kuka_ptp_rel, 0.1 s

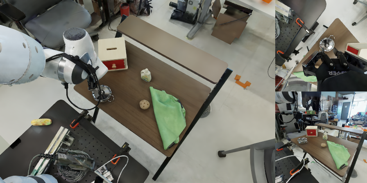R joints 2 12 16 -139 -8 151 69, 466 165 132, 0 2 -100, 70 71 2, 45. Camera 265 -275 915, 35 30 -89, 65 -76 0

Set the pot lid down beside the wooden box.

PTP_REL {A1 0.26, A2 0.61, A3 -0.29, A4 0.23, A5 -0.27, A6 0.19, A7 0.82}
GRIP(40.4)
